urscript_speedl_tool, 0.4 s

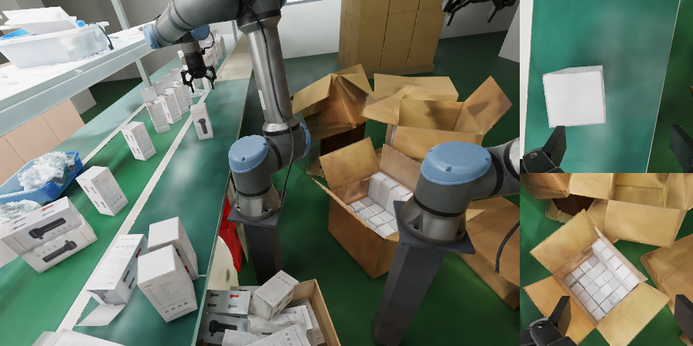R 560 151 809, 13 87 48, 96 2 -28, 87. L -307 350 1157, 1 100 7, 99 -2 11, 88. Camera 1326, -8 59 80, 99 13 0

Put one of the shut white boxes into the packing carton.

speedl(in_tool([0.000, 0.000, 0.000, 0.00, 0.00, 0.00]), a=5) # right
rq_move(1) # right
speedl(in_tool([0.027, -0.077, 0.101, 0.05, -0.12, -0.11]), a=5) # left
rq_move(0) # left
